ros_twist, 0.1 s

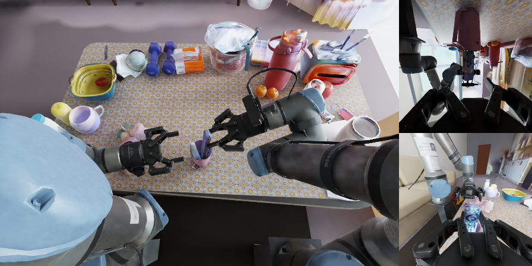R 340 3 183, -25 91 -33, 96 27 1, 39. L 315 88 181, 26 -97 -3, 97 26 0, 80. Camera 78 5 757, 44 4 -90, 5 -100 -3

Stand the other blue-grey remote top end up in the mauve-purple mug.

right_twist: {linear: {x: 0.002, y: -0.002, z: -0.030}, angular: {x: 0.00, y: 0.00, z: 0.00}}
right_gripper: {position: 0.000}
left_twist: {linear: {x: 0.000, y: 0.000, z: 0.000}, angular: {x: 0.00, y: 0.00, z: 0.00}}
left_gripper: {position: 0.080}
